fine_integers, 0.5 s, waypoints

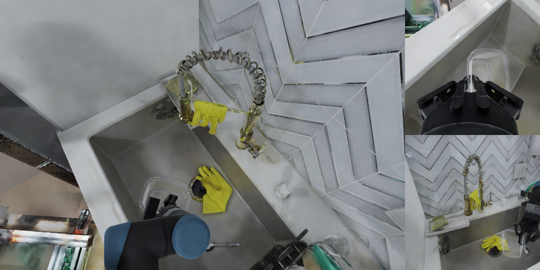R 476 -106 4, -4 45 -89, 90 41 17, 9. Camera 487 -257 727, 35 28 -89, 64 -77 0
47591,-10642,361,-14832,-23942,-5380,896

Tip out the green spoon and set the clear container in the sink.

56416,-2380,-11765,-4954,-28158,-4368,7
